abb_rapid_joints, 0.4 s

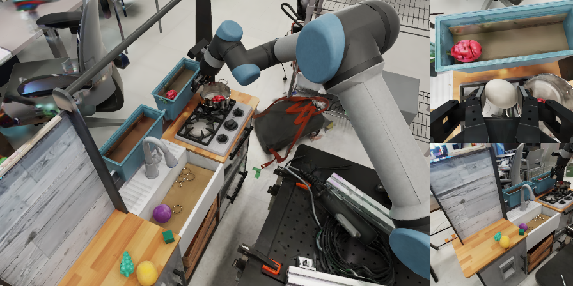R joints -210 -33 72 -151 -77 -24, 825 -261 185, 43 1 -90, -6 -100 -4, 43. Camera 327 539 975, 30 -56 -77, -88 -47 0
MoveAbsJ [-210.2,-33.0,71.9,-151.0,-76.8,-23.7], vmax, fine, tool0;
g_MoveTo 42.7;

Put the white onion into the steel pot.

MoveAbsJ [-216.8,-26.8,67.9,-153.3,-73.8,-26.6], vmax, fine, tool0;
g_MoveTo 2.7;
